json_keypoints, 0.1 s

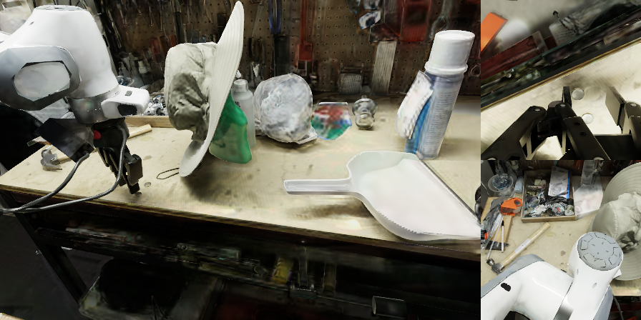R 392 -203 35, 0 1 -100, 42 91 1, 41. Camera -21 -613 430, 77 28 -57, 28 -95 -9
{"arm": {"points": [391.6, -203.5, 155.1, 378.9, -230.2, 34.9, 404.3, -174.9, 35.3]}}

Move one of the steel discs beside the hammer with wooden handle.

{"arm": {"points": [394.4, -212.4, 155.2, 382.5, -239.9, 35.1, 407.6, -184.5, 35.4]}}
